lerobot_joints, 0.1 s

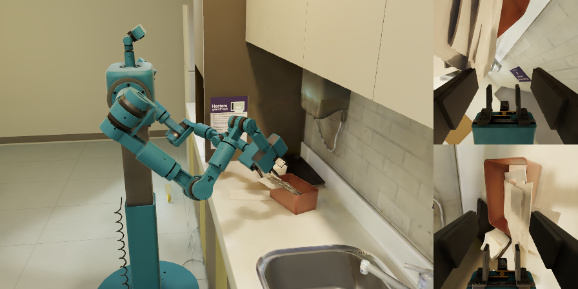R joints 140 -86 63 92 27 -94 -78, 612 -273 209, 55 33 -77, -71 -30 -64, 54. L joints 43 107 -26 -51 -29 12 -145, 605 -172 179, 53 -82 -22, 71 28 65, 54. Camera 125 -1769 884, 13 93 -34, 99 -14 0
{"right_j1.pos": 139.6, "right_j2.pos": -86.3, "right_j3.pos": 63.4, "right_j4.pos": 92.2, "right_j5.pos": 26.8, "right_j6.pos": -93.6, "right_j7.pos": -78.5, "right_grip.pos": 74, "left_j1.pos": 42.7, "left_j2.pos": 107.4, "left_j3.pos": -26.3, "left_j4.pos": -50.7, "left_j5.pos": -28.5, "left_j6.pos": 11.9, "left_j7.pos": -144.8, "left_grip.pos": 75}

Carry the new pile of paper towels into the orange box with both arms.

{"right_j1.pos": 139.7, "right_j2.pos": -85.8, "right_j3.pos": 64.2, "right_j4.pos": 93.5, "right_j5.pos": 27.3, "right_j6.pos": -94.5, "right_j7.pos": -78.1, "right_grip.pos": 75, "left_j1.pos": 43.9, "left_j2.pos": 106.8, "left_j3.pos": -27.8, "left_j4.pos": -53.3, "left_j5.pos": -26.9, "left_j6.pos": 14.0, "left_j7.pos": -145.2, "left_grip.pos": 75}
